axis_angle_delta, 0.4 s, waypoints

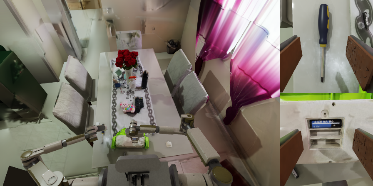R 407 23 85, 0 -1 -100, -6 -100 1, 59. L 489 336 129, 41 4 -91, 10 -100 0, 52. Camera -73 -2 1302, 64 -2 -77, -4 -100 0

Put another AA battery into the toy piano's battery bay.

right position: 0.4 0.0 0.1; gripper: 6.1
left position: -0.1 0.1 -0.3; rotation: 0.91 0.41 0.06 0.3; gripper: 5.2
